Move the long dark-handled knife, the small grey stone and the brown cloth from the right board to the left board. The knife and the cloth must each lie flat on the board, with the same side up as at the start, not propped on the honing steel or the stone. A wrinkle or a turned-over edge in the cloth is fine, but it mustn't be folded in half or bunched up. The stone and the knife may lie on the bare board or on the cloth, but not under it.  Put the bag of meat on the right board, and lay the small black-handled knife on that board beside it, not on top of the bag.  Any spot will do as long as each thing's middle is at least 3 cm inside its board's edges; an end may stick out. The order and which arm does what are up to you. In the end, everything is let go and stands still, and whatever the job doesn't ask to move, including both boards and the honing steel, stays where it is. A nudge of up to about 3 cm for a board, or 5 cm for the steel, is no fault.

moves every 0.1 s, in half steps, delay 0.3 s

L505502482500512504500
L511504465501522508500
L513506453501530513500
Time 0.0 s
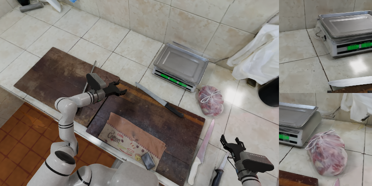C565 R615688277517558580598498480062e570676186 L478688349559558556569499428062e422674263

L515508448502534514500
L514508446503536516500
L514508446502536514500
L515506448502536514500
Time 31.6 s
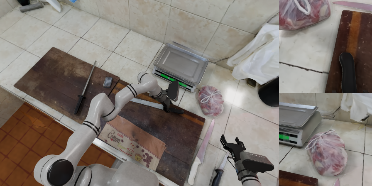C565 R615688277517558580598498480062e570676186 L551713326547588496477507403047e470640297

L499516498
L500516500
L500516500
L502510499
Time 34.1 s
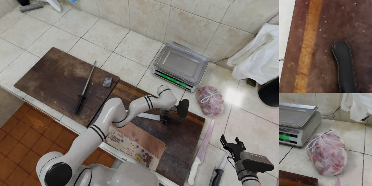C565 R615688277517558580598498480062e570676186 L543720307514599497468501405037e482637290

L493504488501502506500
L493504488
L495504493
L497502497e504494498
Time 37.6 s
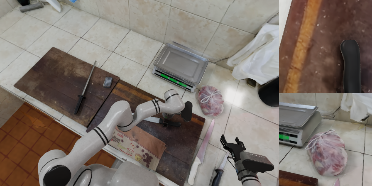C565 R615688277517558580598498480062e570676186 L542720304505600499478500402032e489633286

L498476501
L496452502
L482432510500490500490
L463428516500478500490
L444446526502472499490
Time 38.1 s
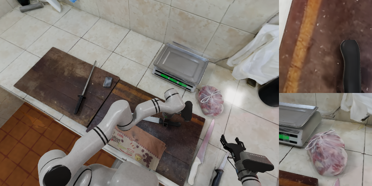C565 R615688277517558580598498480062e570676186 L541717304505600499478500402032e487632287

L435466532502472499490
L445482528500478500490
L445492530500478500490
L439498531500476500490
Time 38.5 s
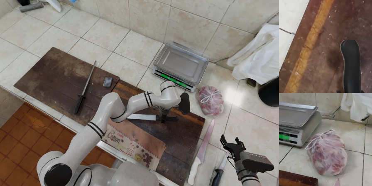C565 R615688277517558580598498480062e570676186 L532704308505600500497500400032e478631294

L435500530500478500490
L435500532500476500490
L434502533500474500490
L435502532501476502490
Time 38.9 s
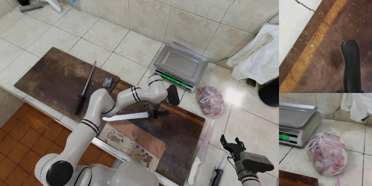C565 R615688277517558580598498480062e570676186 L522703312505600500511500401032e469634299

L435502532501476502490
L434502533502474499490
L434502533502476499490
L433502531501476502490
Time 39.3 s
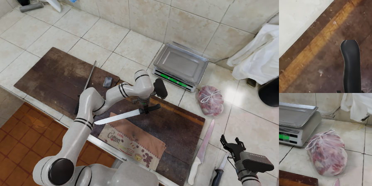C565 R615688277517558580598498480062e570676186 L509703319505600501530499405032e457637302

L434500533501474502490
L435500532500476500490
L434502533500476500490
L431502532500474500490
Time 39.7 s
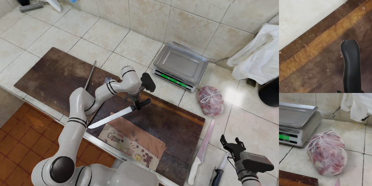C565 R615688277517558580598498480062e570676186 L498704324505600502545500411032e448638303

L434502528501474502490e448488501
L434502528501474502490e450486500
L434498535502474499490
L435500532500476500490
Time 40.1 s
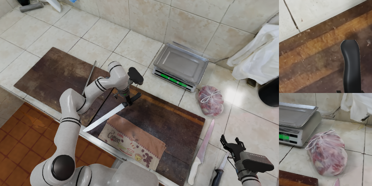C565 R615688277517558580598498480062e570676186 L485704331504600503560500420032e439639303

L435502530500476500490
L433502531500474500490
L435500530500474500490
L435500532500474500490
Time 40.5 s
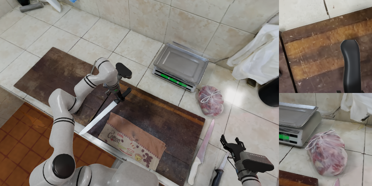C565 R615688277517558580598498480062e570676186 L472704337504600504573500431032e430637302

L434500533501474502490
L435502532501476502490
L435502532502476499490
L434500533502474499490
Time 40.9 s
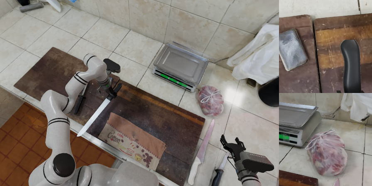C565 R615688277517558580598498480062e570676186 L460704342503600504584499446032e424635301

L432500529501474502490
L435504530501474502490
L434508533500472500490
L442508527500474500490
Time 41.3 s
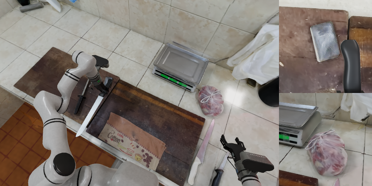C565 R615688277517558580598498480062e570676186 L445704349502600505593500463032e420633300

L450524526500480500490
L460538524502486499490
L461542517501488502490
L481524506
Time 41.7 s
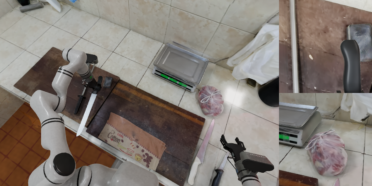C565 R615688277517558580598498480062e570676186 L435706354501600505598500478032e418631300

L491524504
L498528505
L494532502
L494526502
